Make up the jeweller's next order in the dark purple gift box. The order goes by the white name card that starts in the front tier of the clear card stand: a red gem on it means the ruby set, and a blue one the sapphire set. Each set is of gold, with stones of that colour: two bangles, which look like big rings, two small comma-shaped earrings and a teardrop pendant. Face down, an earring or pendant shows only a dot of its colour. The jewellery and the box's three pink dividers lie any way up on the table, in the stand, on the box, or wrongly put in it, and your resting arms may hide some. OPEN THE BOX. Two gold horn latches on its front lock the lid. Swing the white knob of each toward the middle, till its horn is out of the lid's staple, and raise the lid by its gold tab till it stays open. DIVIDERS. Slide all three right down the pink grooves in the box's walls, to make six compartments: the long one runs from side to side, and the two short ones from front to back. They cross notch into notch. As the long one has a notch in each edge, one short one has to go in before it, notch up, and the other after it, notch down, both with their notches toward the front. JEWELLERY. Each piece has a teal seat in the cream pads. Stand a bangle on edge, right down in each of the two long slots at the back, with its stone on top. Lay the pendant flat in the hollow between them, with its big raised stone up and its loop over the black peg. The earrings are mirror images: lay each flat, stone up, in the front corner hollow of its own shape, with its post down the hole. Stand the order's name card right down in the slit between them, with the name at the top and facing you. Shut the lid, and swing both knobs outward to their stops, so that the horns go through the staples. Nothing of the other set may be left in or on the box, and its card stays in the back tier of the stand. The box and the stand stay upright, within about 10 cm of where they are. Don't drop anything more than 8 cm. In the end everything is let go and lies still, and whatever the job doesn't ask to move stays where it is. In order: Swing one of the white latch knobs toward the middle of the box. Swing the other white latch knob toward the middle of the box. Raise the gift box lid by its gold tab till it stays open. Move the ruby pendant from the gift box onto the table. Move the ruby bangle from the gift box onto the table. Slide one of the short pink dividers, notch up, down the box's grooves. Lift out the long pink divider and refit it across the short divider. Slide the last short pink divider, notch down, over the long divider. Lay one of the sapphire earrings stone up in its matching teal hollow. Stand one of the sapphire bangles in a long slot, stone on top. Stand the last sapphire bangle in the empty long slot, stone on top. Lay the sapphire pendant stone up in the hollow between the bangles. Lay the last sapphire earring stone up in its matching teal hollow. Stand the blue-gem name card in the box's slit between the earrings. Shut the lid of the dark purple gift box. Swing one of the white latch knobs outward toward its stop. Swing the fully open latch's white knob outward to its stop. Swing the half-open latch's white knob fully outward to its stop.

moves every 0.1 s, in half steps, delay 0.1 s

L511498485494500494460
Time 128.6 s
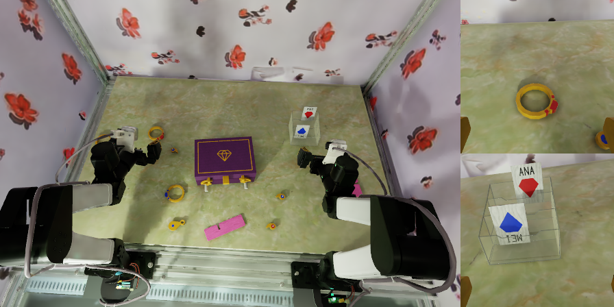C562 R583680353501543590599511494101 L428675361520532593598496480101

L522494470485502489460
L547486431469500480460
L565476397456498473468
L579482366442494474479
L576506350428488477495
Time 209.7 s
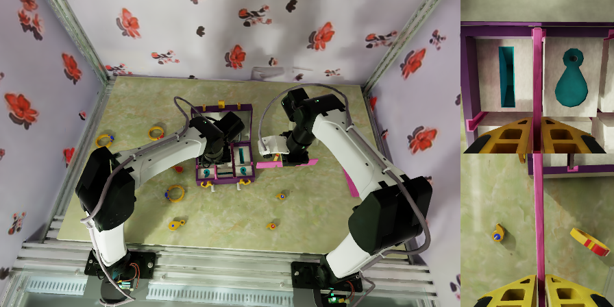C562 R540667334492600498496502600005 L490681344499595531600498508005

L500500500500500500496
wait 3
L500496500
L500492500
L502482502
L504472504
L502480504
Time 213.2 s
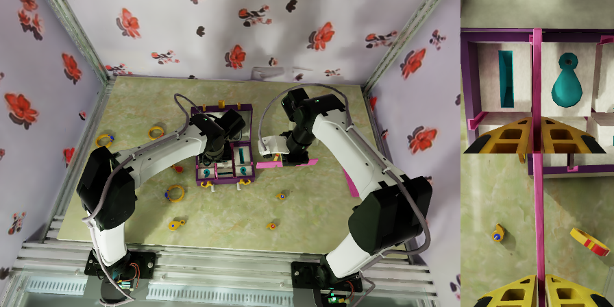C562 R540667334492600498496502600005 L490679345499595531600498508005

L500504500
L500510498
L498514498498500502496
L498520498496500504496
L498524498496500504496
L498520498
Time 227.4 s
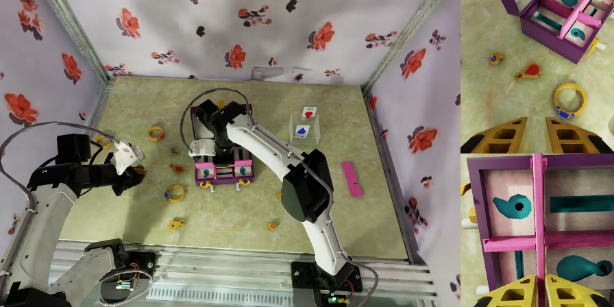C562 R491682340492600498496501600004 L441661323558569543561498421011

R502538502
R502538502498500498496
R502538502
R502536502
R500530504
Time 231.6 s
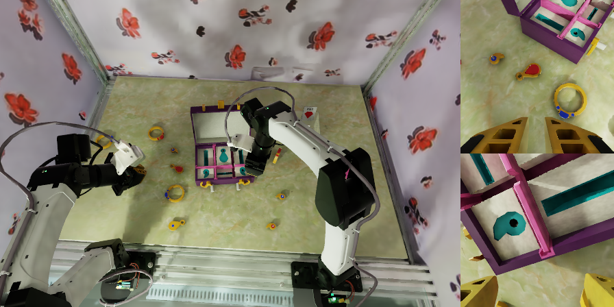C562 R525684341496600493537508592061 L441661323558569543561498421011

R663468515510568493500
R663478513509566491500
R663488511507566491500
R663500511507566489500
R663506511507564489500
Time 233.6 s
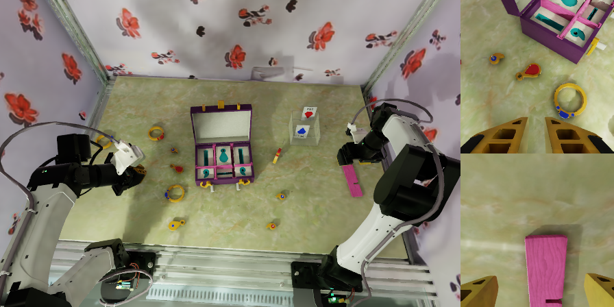C562 R612692344498600494600502504061 L441661323558569543561498421011

hold
hold
R498500496
R498500496
R498506498 L518500503496500498518
R500512500 L536498503490498497518
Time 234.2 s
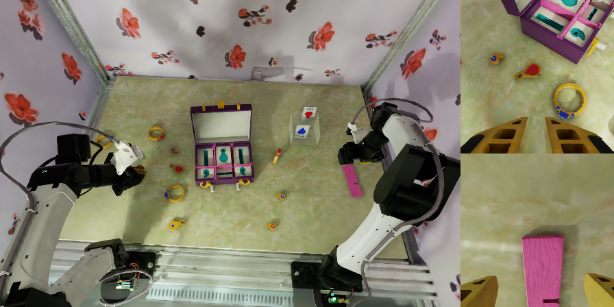C562 R613691344499600494600501504062 L442661323558569543561498421016

R502528502 L579494509477490492510
R504542506498502500500 L604488521467478490500
R507548508 L627484537461466489500
R507550508 L634484551459454491500
R504540504 L638484558459446491500
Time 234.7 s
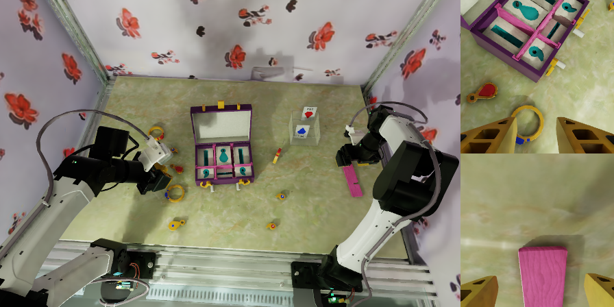C562 R613697344499600492600502504062 L463660321562574527558480421029

R502532500 L641480562461442491500
R502522498 L643480564465440490500
R502518498 L647480562467440490500
R500516496 L650482558467442490500
R500516494 L652484557467442488500
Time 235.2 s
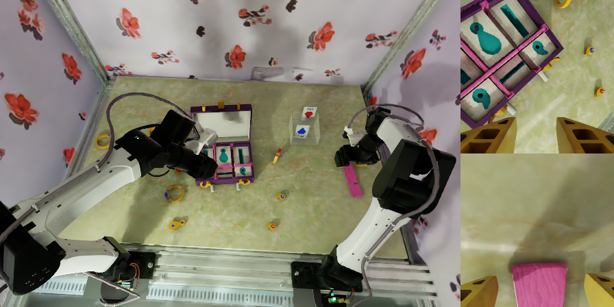C562 R613699346499600493600501504062 L494657326558579519573459445029

R499516492 L648488554467444488500
R499516492 L642494548467448490500
R500512494500500500470 L605502539474456494500
R500508496500500498470 L572510529478464500500
R500508494500500500485 L527518520486474503500
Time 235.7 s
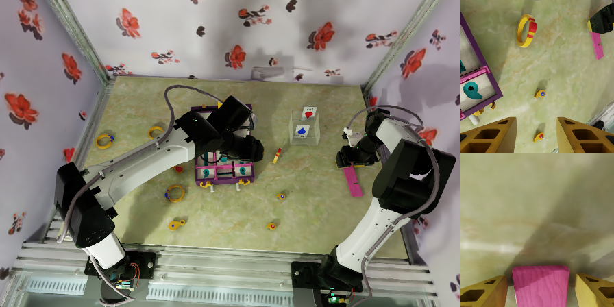C562 R613700345499600494600501504042 L522652333561577518579445473029

R499508492498500500495 L509520519492482505500
R499498492498500500495 L499524516496488506500
R499488492498500500495 L501524518498490506500
R492470495498500500505 L501522518500492506500
R486450497502500502500 L503522520502492506500
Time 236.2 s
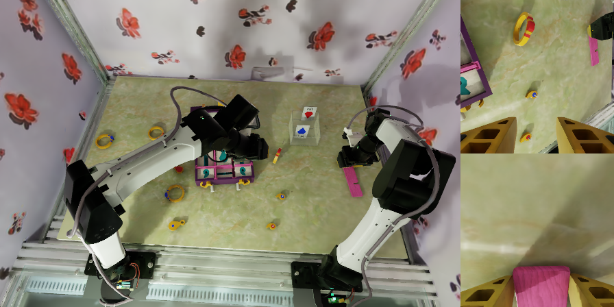C562 R613700345499600494600501504037 L524652333559579517580443482029

R452436499509504511500 L503520516502494504500
R418422502518510521500 L503512512
R372406505529516536500 L503502508
R332400510534518550500 L504498506
R313400517534518562500 L504498506
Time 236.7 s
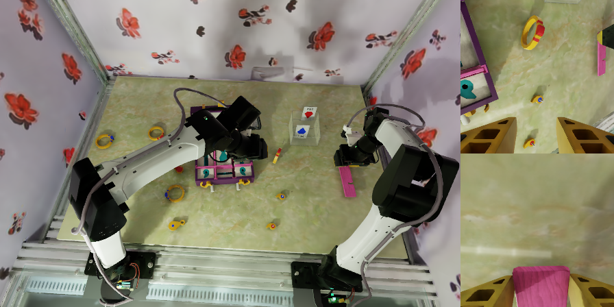C562 R604694344491600499600509497037 L524655335556580519583446485029

R309404523533520568500 L504498504
R311406525527518574500 L504498504
R309402525524516579500 L504498504
R309396525518512581500
R309392521514508583500
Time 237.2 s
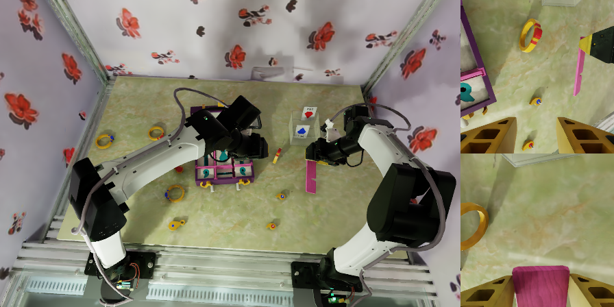C562 R571685344457590512589544489037 L524655335557580520582445484029

R313390519506504582500
R319388517502498580500
R355398514501496568500
R388408510502494556500
R432426509505496540500
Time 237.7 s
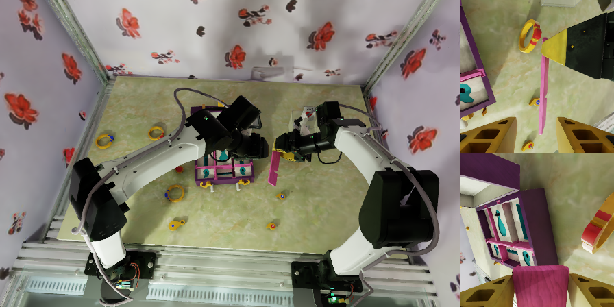C562 R540675346427567511565574483037 L525655336557579520582445484029

R457438509508496528500
R468448506510494521500
R472452504511494517500
R474454504513492515500
R474456502513492513500
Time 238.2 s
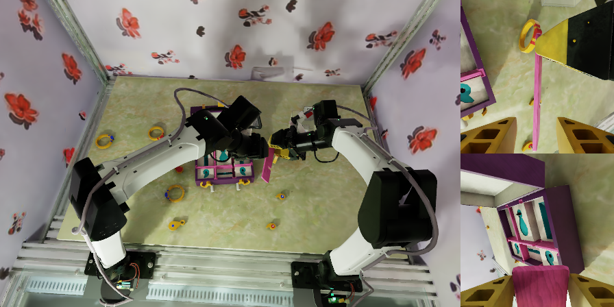C562 R536673347421561512558579480037 L525655336557579520582445484029

R478460502511492511500
R484464501511494509500
R492468505510498505500
R496474504508498503500
R498482504
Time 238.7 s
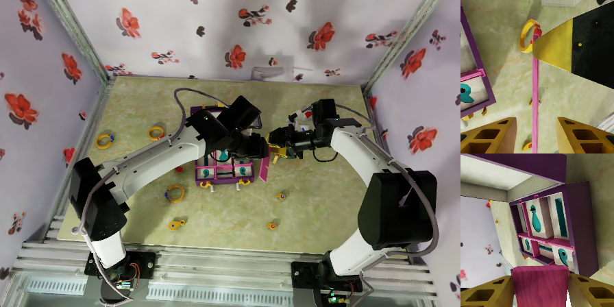C562 R533669347418556511554583484037 L525655336557579520582445484029

R500494504
R502504500
R502506498
R502506498
R502506498
R502506498
R502506498
R502506498
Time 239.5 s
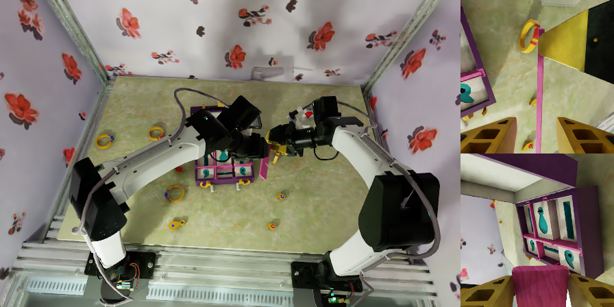C562 R532667348417555512553584487037 L525655336557579520582445484029

R502506498
R502506498
R502506498
R502504498
R502504498
R502504498
R502504498 L502504500502500502500
R502504500 L506508500
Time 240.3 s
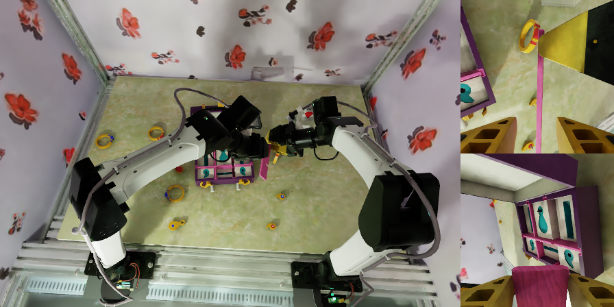C562 R532667348417555512553584487037 L525655336557579520582445484029

R502504500 L512514501504502502500
L520520503506502500500
L524524504506502500500
L525524506
L518524505
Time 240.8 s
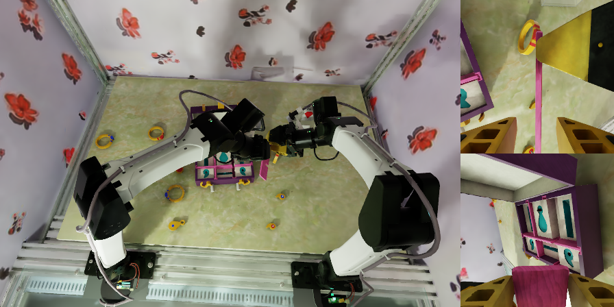C562 R532667347417555511554583487037 L527657336557580521582446483029

L514518503
L510510501
L506506500
L504506500
L504508500
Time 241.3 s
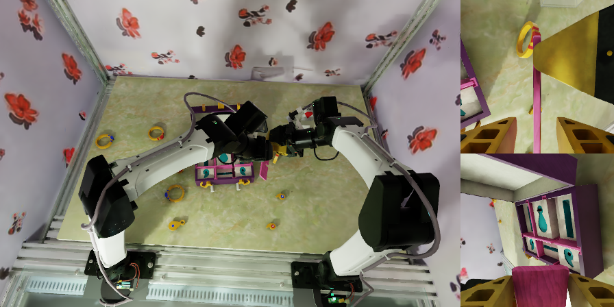C562 R532667347417555511554583487037 L529659337557579522582446482029

L504508498
L502508498
L502508498500500500470
L500506498500500500470
L500504500500500500490
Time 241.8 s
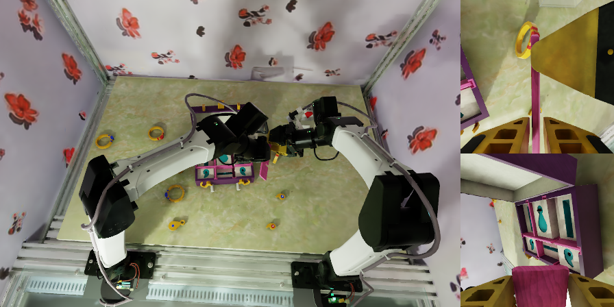C562 R532667347417555511554583487037 L529660337557579522582446482007

hold
hold
hold
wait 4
R498500500500502500529
R498500500500502500529
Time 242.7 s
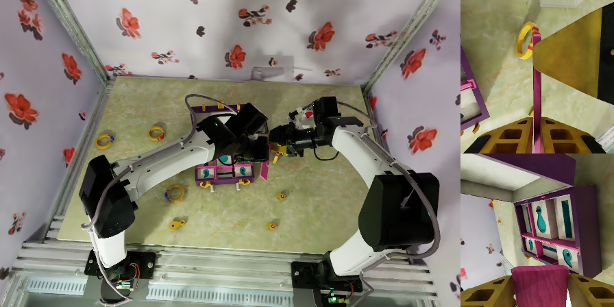C562 R533667347417555511554583487043 L529660337557579522582446482005

R500500500500502500517
hold
hold
hold
hold
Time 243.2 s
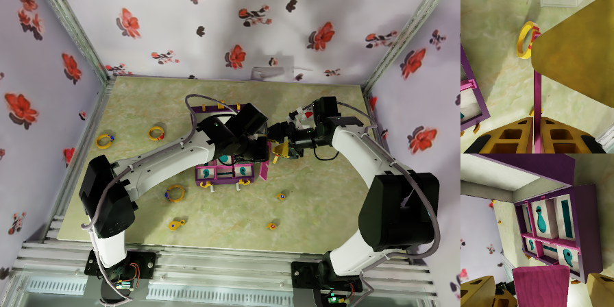C562 R533667347417555511554583486065 L529661337557579522582446482004

hold
R514492499
R528484498
R545470489506498498500 L492502505
R563456482508498497500 L487504509500498500496
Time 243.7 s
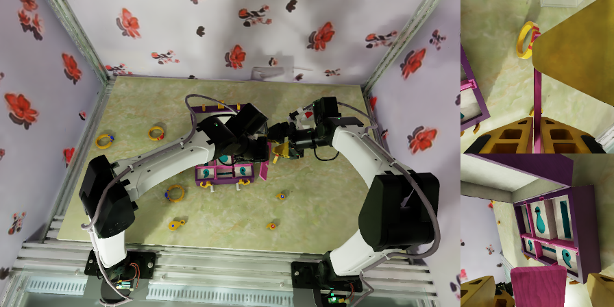C562 R534668347418556512554583486065 L529661337557579522582446482004

R566458463531488488500 L469514516499492510496
R558464444553478478500 L455516519499486518496
R557478420576466463500 L424524535499472544496
R562496407587460450500 L393536548497460568496
R568508409592454439500 L379540553500456580496
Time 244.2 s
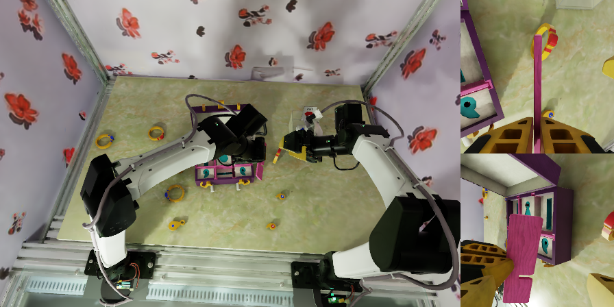C562 R546663340423561521563577511065 L525664339548584525588455485004

R572512415593450431500 L365546546500456586496
R571512423591448425500 L377550525499464572496
R569514425585448422500 L399550513498472554496
R554512440566456435500 L422536503497480536496
R543510455546464447500 L442526502498486522496
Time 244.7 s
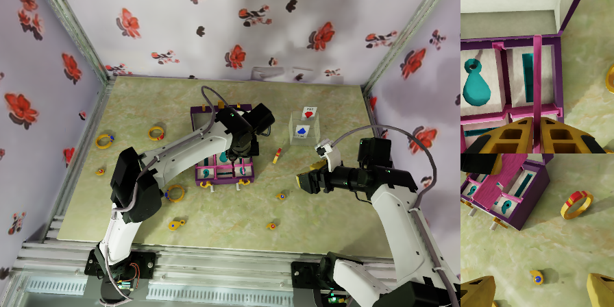C562 R558662324443571540576527560065 L513673347510594533599489500004

R524510472524474466500 L452520499497488516496
R513510479509484481500 L458516497495488514496
R505508484501490490500 L466502500497490510496
R505506484498496494500 L468498502499490510496
R503506486 L468498502499490510496
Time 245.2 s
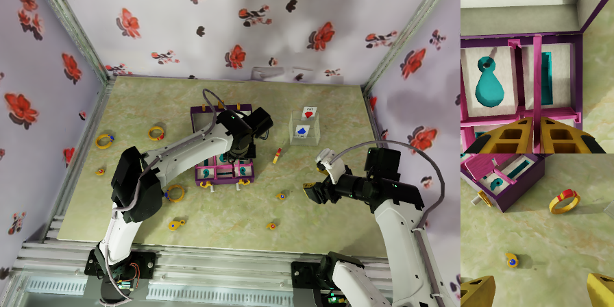C562 R561662321450574545570503572065 L510676347505594533600494502004

R503504486 L468498502499490508496
R501502488 L474498500497492508496
R501500490 L478498498496494506496
R500500494 L486498495496496504496
L496496496
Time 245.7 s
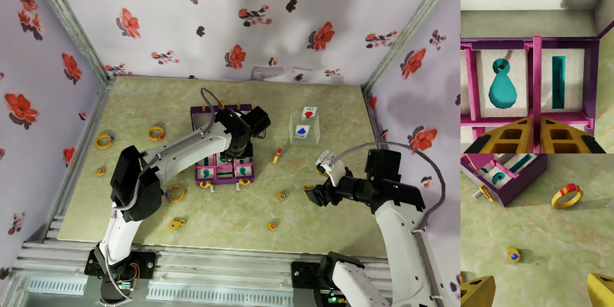C562 R562663319451575544569503572065 L506676347501595533600497506004

L500496498
L502496500
L504494502
L504496502
L504496502
L504496502
L504496502
L504496502
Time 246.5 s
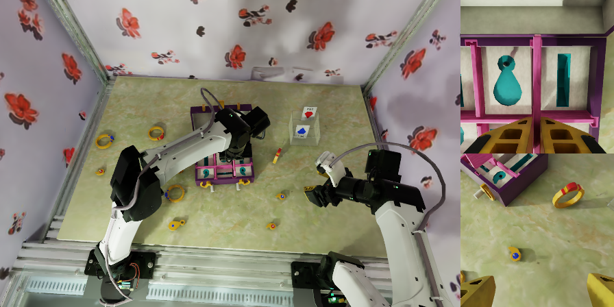C562 R561663319451575544569504572065 L505676347500595532600498507004

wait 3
L502502500
L500504500
L500506498
L500508498498498500496
L500508498
L500506498
L500508498
L500506498
L500510498
L500512498
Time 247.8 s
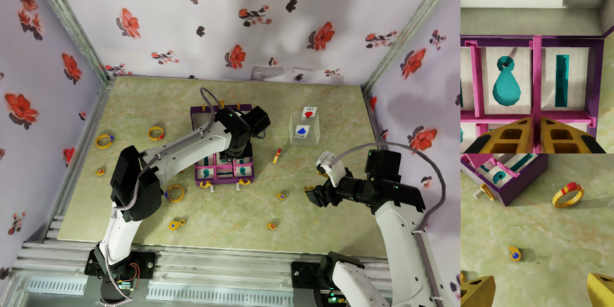C562 R561663319451575544569504572065 L506676347500595532600498507005

L500516498498500502496
L498522498496500504496
L498526498496500504496
L498530498494500506496
L498528498496500506496
L498524498496500504496
L498522498
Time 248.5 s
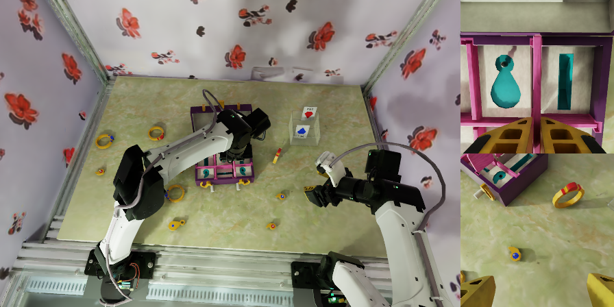C562 R561663319451575544569504572065 L505679347498595531600500508005

L500524498
L500530498
L498536498
L498538498500502500496
L500538498
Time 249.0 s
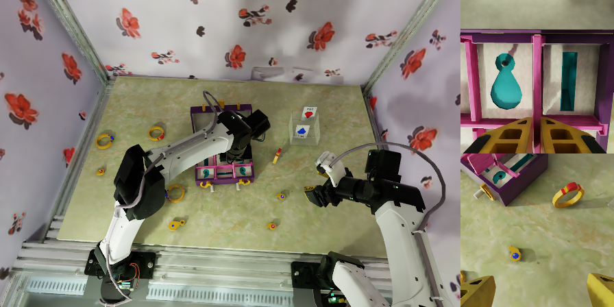C562 R561663319451575544569504572065 L505680347497595530600500508005

L500538498
L502526500
L502524500
L500526498
L500524498
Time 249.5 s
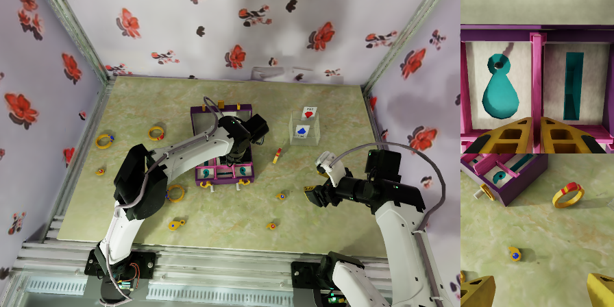C562 R561663319451575544569504572065 L505685347498595531600500508005

L500520498
L500516498
L500516498
L500516498
L500512498
